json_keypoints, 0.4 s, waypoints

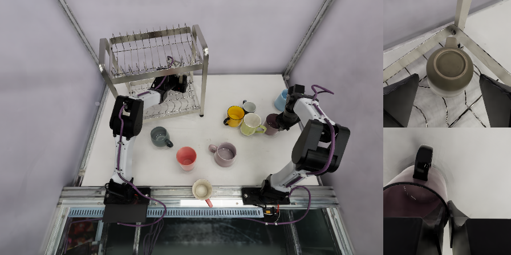R 306 -421 77, 14 -33 -93, -90 -44 2, 6. L 614 88 90, 82 -46 -33, -49 -87 1, 86. Camera -125 2 848, 50 2 -87, 0 -100 -2
{"right": {"points": [289.4, -381.1, 189.3, 317.9, -414.9, 77.0, 294.8, -426.3, 77.6]}, "left": {"points": [514.9, 143.5, 130.1, 587.8, 41.7, 90.8, 639.4, 134.7, 89.7]}}

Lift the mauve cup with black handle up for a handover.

{"right": {"points": [214.9, -368.4, 299.0, 256.5, -397.2, 189.8, 241.2, -410.1, 189.2]}, "left": {"points": [467.9, 165.2, 144.4, 544.8, 61.3, 121.3, 596.6, 154.2, 121.2]}}
